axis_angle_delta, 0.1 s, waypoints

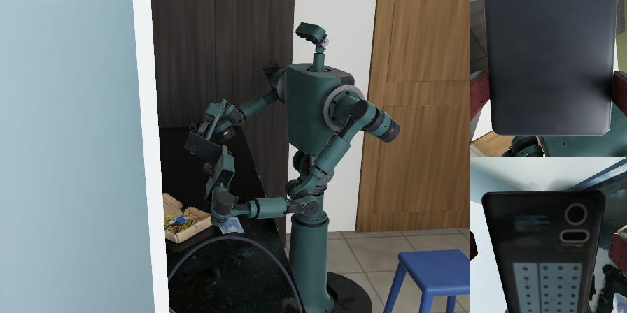R 503 89 288, 58 79 -21, 22 -40 -89, 86. L 442 151 240, -31 -89 34, -25 42 87, 76. Camera 945 1678 831, -32 -88 -34, -94 34 0

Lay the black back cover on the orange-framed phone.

right position: 2.1 -12.8 5.2; rotation: 0.85 0.45 -0.26 18.8; gripper: 8.6
left rotation: -0.87 -0.44 -0.21 0.4; gripper: 6.9
